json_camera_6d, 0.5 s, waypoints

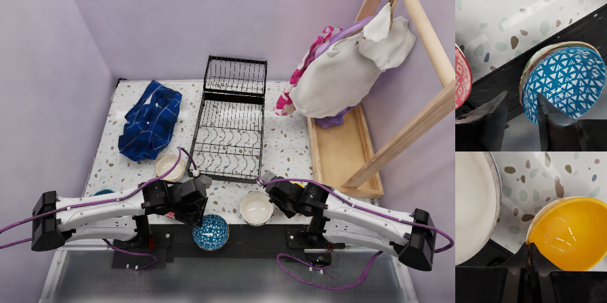R 204 195 909, -15 12 98, 69 -70 19, 4. L -105 233 859, 36 34 87, 86 23 -45, 34. Camera 944, 0 -49 -87
{"right": {"position": [0.204, 0.195, 0.909], "rotation": [-0.709, -0.705, -0.020, 0.690, -0.698, 0.192], "gripper": 0.004}, "left": {"position": [-0.105, 0.233, 0.859], "rotation": [0.355, -0.910, 0.213, 0.863, 0.232, -0.450], "gripper": 0.034}}

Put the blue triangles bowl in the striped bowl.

{"right": {"position": [0.204, 0.195, 0.909], "rotation": [-0.708, -0.706, -0.020, 0.690, -0.698, 0.192], "gripper": 0.000}, "left": {"position": [-0.105, 0.233, 0.859], "rotation": [0.356, -0.910, 0.214, 0.863, 0.232, -0.449], "gripper": 0.000}}
